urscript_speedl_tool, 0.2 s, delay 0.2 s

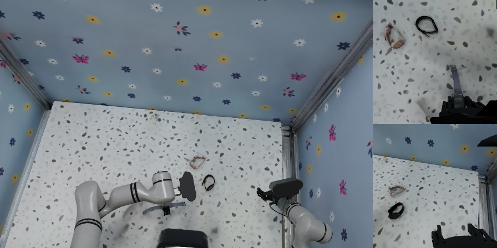R 334 1166 279, -14 82 55, 98 1 22, 62. L -56 1223 225, -1 100 0, 18 0 -98, 32. Camera 1305, 2 90 43, 100 -2 0

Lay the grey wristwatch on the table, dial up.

speedl(in_tool([0.000, 0.000, 0.000, 0.00, 0.00, 0.00]), a=5) # right
rq_move(0) # right
speedl(in_tool([0.011, 0.008, 0.088, 0.02, 0.03, 0.39]), a=5) # left
rq_move(172) # left
